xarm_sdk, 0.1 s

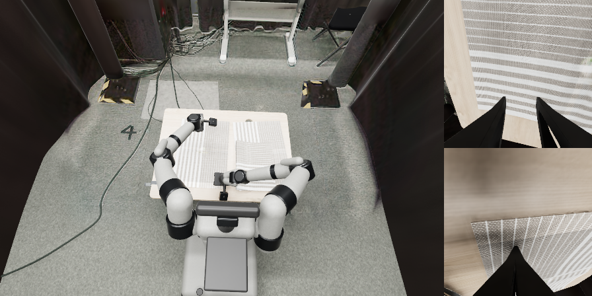R 308 26 16, 26 25 -93, -7 97 24, 0. L 598 163 90, 19 0 -98, -98 -3 -19, 36. Camera -177 27 1299, 47 0 -88, 3 -100 2
right.set_servo_cartesian([308.2, 26.3, 15.8, 165.6, 15.6, -179.8])
right.set_gripper_position(0)
left.set_servo_cartesian([598.0, 163.0, 89.5, -169.1, -0.4, -88.5])
left.set_gripper_position(337)

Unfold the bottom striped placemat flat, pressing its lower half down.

right.set_servo_cartesian([304.3, 24.9, 11.6, 165.7, 14.8, -179.7])
left.set_servo_cartesian([594.8, 162.2, 100.8, -168.6, -0.2, -88.9])
left.set_gripper_position(340)
